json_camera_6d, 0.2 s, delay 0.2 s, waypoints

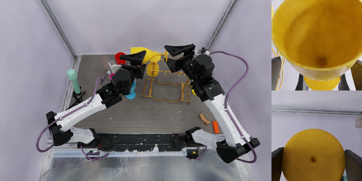R 153 -175 680, -39 -76 52, 15 50 85, 75. L 34 -148 688, 28 -83 48, -8 -52 -85, 86. Camera 973, -3 -49 -87
{"right": {"position": [0.153, -0.175, 0.680], "rotation": [0.908, -0.411, 0.081, 0.152, 0.503, 0.851], "gripper": 0.075}, "left": {"position": [0.034, -0.148, 0.688], "rotation": [-0.956, -0.200, 0.214, -0.082, -0.517, -0.852], "gripper": 0.086}}

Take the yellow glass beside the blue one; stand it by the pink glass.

{"right": {"position": [0.153, -0.175, 0.680], "rotation": [0.908, -0.412, 0.076, 0.154, 0.498, 0.853], "gripper": 0.061}, "left": {"position": [0.040, -0.163, 0.692], "rotation": [-0.952, -0.209, 0.224, -0.091, -0.506, -0.858], "gripper": 0.087}}
